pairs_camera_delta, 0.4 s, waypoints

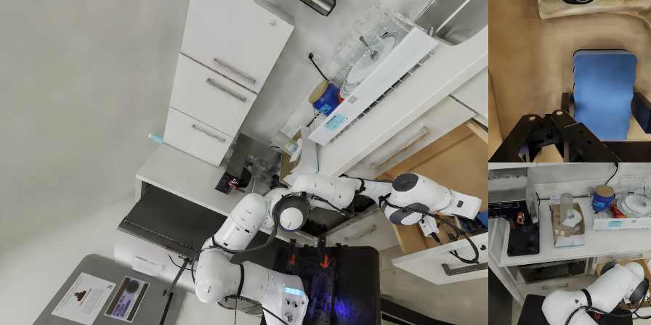R 808 203 666, 89 42 15, 20 -68 71, 63. Camera 544, -89 -43 -15

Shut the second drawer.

position x=-2 y=+0 z=+0 rotation rx=-0.7 ry=-0.4 rz=+0.3 grip=+1
